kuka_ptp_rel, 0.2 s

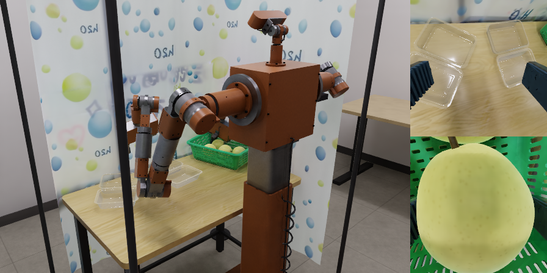R joints -47 107 -79 57 -20 -89 85, 651 -323 43, 17 0 -98, 98 9 17, 88. L joints -113 -86 113 -138 -17 121 -30, 474 284 251, 51 -28 -81, -19 -96 21, 88. Camera -779 960 802, 72 -60 -34, -64 -77 0

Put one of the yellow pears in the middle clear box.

R: PTP_REL {A1 0.10, A2 -0.02, A3 -0.02, A4 -0.14, A5 0.02, A6 0.11, A7 0.07}
